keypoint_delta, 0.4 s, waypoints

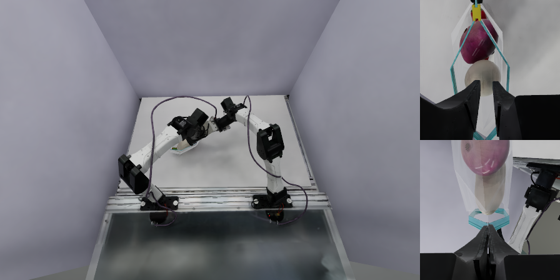R -39 778 500, -79 57 -21, 47 36 -81, 2. L -109 747 437, 10 90 42, 49 32 -81, 16. Camera 951, -2 87 50, 100 2 0

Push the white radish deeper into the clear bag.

R494499492511517507507514514 L486500489490498510495499502
